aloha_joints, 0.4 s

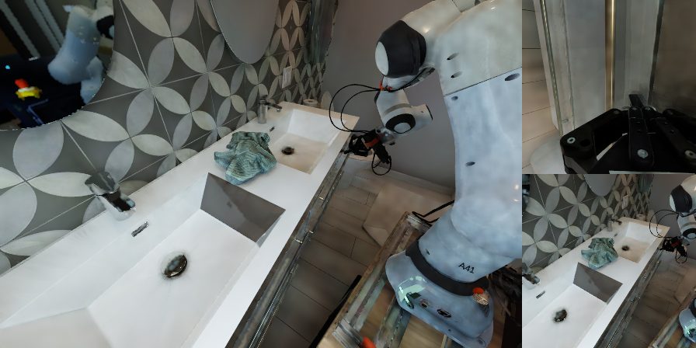R joints -13 41 -43 -120 94 118 -46, 440 -414 -84, 64 18 -75, 72 20 66, 0. Camera 124 445 446, 58 -50 -65, -66 -75 0
[-0.228, 0.722, -0.753, -2.090, 1.647, 2.063, -0.809, 0.00]

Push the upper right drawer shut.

[-0.204, 0.653, -0.799, -2.131, 1.590, 2.059, -0.789, 0.00]
